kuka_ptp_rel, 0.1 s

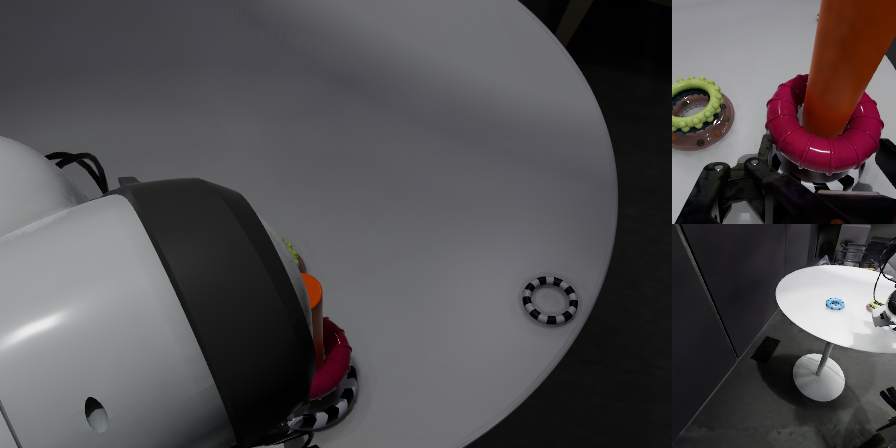R joints 14 24 -7 -139 -82 126 -21, 461 -117 60, 18 -81 -55, -98 -22 1, 85. Camera 11 -14 950, 55 -19 -81, -33 -94 0

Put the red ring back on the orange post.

PTP_REL {A1 0.03, A2 0.42, A3 0.03, A4 0.11, A5 -0.16, A6 0.01, A7 0.39}
GRIP(74.1)
